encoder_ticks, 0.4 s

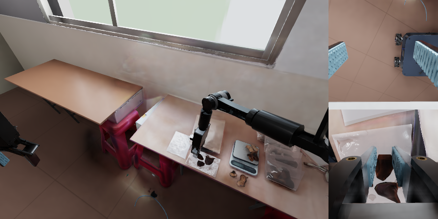R joints -17 93 -25 82 75 -26, 583 -176 25, -1 0 -100, 82 -58 0, 21. L joints -22 6 -110 80 -111 152, 364 445 315, -3 1 -100, 1 -100 -1, 84. Torso joints 135. Base. Camera 107 4 764, 75 -1 -66, -1 -100 0
1852,3104,1763,2978,2903,1755,21,1799,2116,796,2957,782,3774,84,135,0,0,2048

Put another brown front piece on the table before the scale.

1850,3105,1763,2977,2902,1753,35,1799,2116,795,2957,782,3774,84,135,0,0,2048
